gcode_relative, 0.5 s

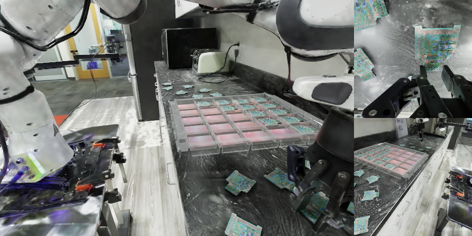R 563 -396 64, -20 -3 -98, 11 -99 1, 29. Camera 334 -521 324, 17 88 -45, 98 -21 -3

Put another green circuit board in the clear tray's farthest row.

G91 G1 X67.4 Y73.3 Z-1.2 A-0.2 B0.1 C44.1 S0.4
